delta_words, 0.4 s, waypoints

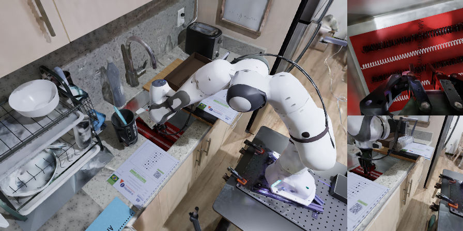R -91 1008 727, -7 99 -8, -64 2 77, 27. Camera 1074, 0 77 64, 100 0 0

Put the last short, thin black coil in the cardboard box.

R left 6 down 44 tipaway 1 close 1
